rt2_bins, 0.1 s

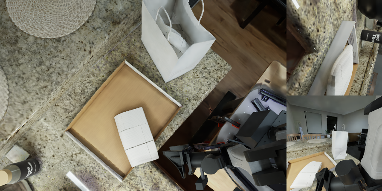R 284 311 88, 61 64 -46, 25 39 89, 74. Camera 422 309 1066, 8 -11 -99, -78 -63 0

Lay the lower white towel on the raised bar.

0 128 128 129 129 128 128 0
